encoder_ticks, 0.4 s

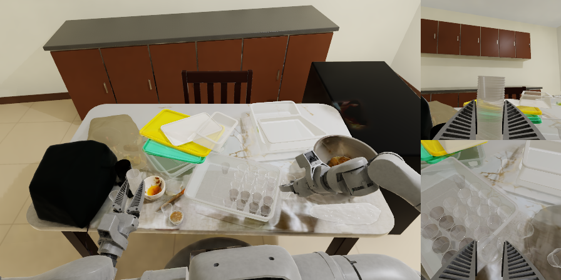R joints -114 -74 32 -134 106 -61 -31, 452 -273 129, 55 21 -81, 35 -94 0, 41. L joints 43 79 115 -104 -18 -67 63, 480 269 185, 95 -25 17, -26 -97 -1, 44. Camera -112 41 914, 73 -5 -68, -9 -100 -3
753,1206,2408,527,3250,1353,1698,41,2535,2946,3360,865,1841,1281,2767,44

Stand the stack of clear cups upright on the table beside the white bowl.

753,1206,2408,527,3250,1353,1698,41,2677,2921,3246,965,1836,1208,2740,40
